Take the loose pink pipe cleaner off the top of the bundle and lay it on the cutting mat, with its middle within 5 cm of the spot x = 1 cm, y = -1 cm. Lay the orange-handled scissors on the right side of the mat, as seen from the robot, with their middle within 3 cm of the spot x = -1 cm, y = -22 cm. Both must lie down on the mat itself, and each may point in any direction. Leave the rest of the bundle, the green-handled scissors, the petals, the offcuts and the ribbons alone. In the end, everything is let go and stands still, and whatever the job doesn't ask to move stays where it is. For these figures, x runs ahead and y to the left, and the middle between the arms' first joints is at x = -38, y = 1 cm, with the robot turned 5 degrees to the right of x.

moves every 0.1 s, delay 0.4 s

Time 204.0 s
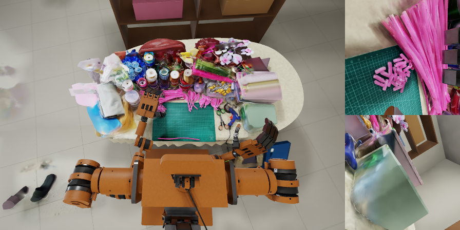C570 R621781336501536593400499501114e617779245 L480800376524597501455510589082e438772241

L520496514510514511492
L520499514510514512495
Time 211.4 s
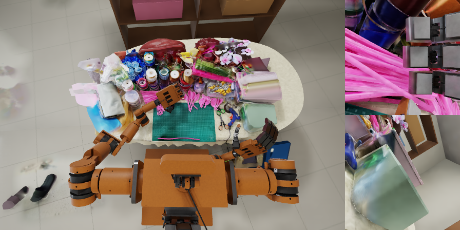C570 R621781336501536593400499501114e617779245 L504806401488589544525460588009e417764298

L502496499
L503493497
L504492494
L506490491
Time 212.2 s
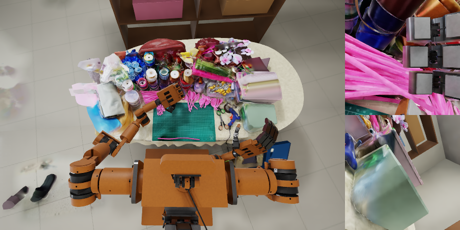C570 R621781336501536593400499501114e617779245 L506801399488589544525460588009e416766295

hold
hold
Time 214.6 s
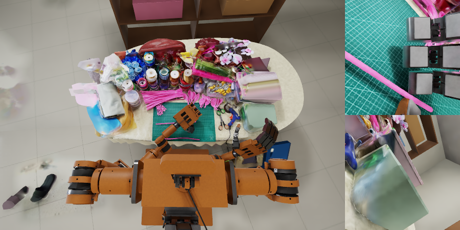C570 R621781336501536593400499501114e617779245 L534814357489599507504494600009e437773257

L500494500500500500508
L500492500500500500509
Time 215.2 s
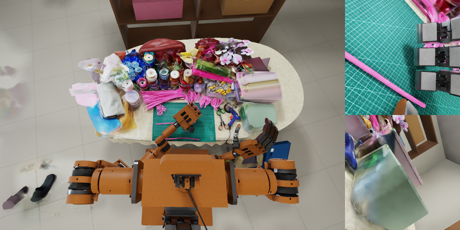C570 R621781336501536593400499501114e617779245 L534813357490599506504494600030e437773257

L469470497500500501506
L458470495500500501507
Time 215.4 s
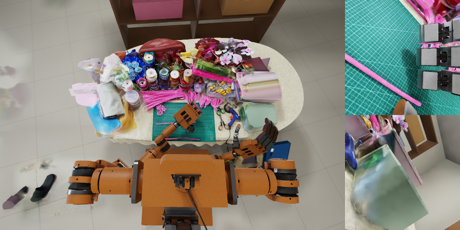C570 R621781336501536593400499501114e617779245 L534809357490599506504495600035e434774257

L449475494500500501505
L446479493500500501507
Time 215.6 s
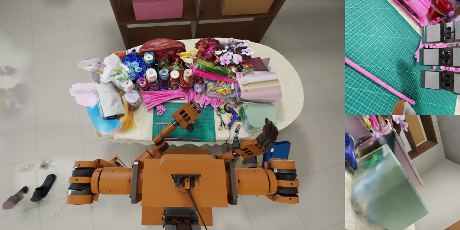C570 R621781336501536593400499501114e617779245 L530801357490599506504494600040e425775260

L444484493
L444487493
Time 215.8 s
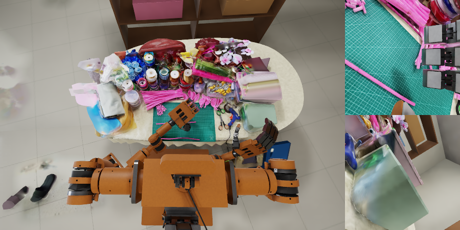C570 R621781336501536593400499501114e617779245 L522795356490599506504494600046e414776264

L446490492500500500506
L447493493500500501506
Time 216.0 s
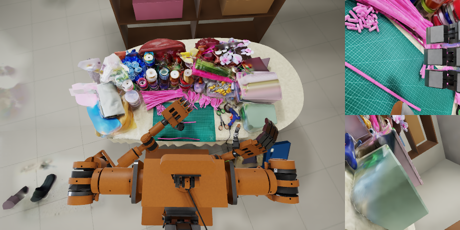C570 R621781336501536593400499501114e617779245 L510790354490599506504495600051e400775266

L471496495
L492500498
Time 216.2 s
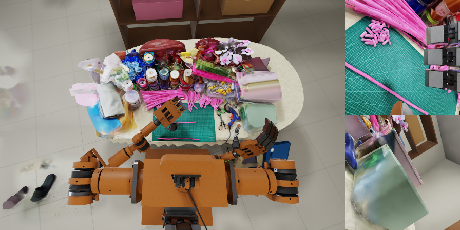C570 R621781336501536593400499501114e617779245 L498787353490599506504494600052e388772266

hold
hold
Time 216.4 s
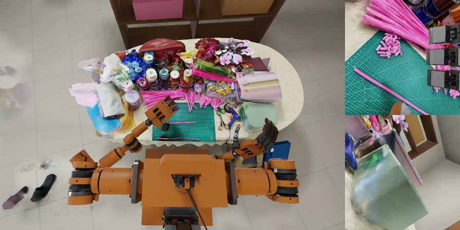C570 R621781336501536593400499501114e617779245 L490785352490599506504494600057e380770264

hold
hold
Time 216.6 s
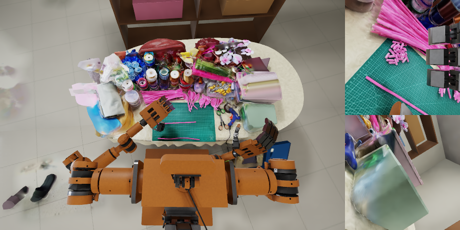C570 R621781336501536593400499501114e617779245 L485785352489599506504494600057e375768263

hold
R498499499491498496500
R495497499483496493500
R491496500481493492493
R491497500480493491493
R490498501480493491500
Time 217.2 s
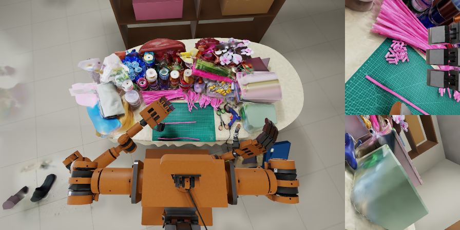C570 R621781336501541591400501501114e620778242 L485785352489599506504494600057e375768263

R488499502481492492495
R485501505481491493492
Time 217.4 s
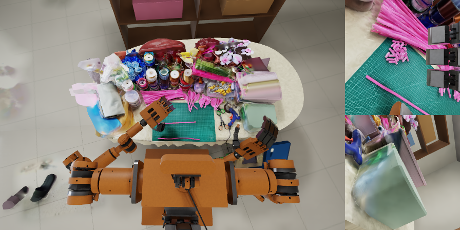C570 R619780336500551586400506497110e624777236 L485785352489599506504494600057e375768263

R482501507481490493500
R480502508482489493495
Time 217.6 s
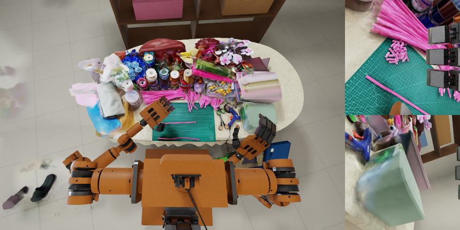C570 R617780336500563578401511491108e631774229 L485785352489599506504494600057e375768263

R478501510482488493495
R476504511483487493496
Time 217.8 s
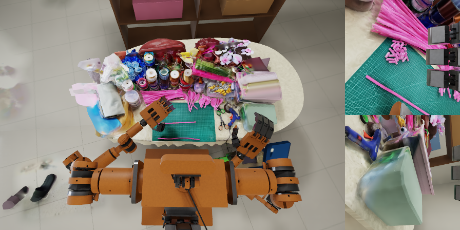C570 R615779337500573568403515483101e636770224 L485785352489599506504494600057e375768263

R473505513484486494493
R472507514485484494496
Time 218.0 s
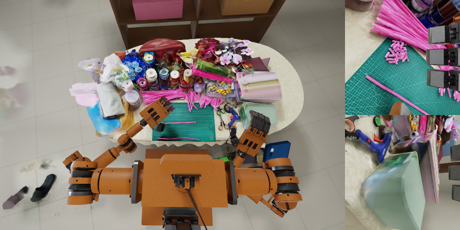C570 R611779339500582557405518474095e641767220 L485785352489599506504494600057e375768263

R472508515486483494493
R473509514488482493495e508498506
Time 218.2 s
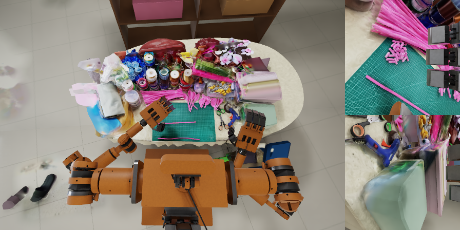C570 R606780341500589546409519463090e645764219 L485785351489599506504494600057e375768263

R473509514490482493494e505500508
R476512511491481492495
